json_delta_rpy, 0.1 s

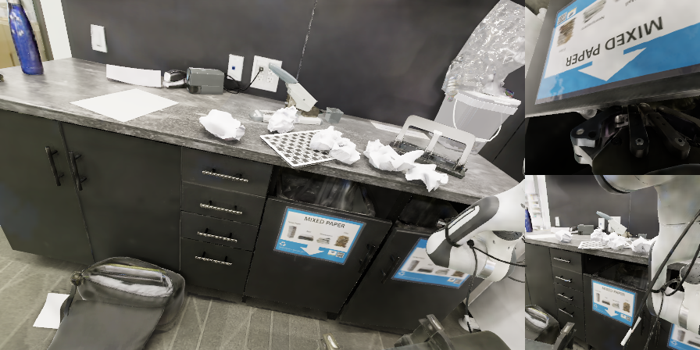R 566 -536 -189, 58 -49 -65, 66 76 1, 0. Camera 32 367 358, 82 -24 -52, -18 -97 18

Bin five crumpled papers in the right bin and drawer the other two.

{"arm": {"position": {"x": -18.8, "y": 1.7, "z": -1.4}, "rotation": {"roll": 2.9, "pitch": 3.1, "yaw": -0.9}}}
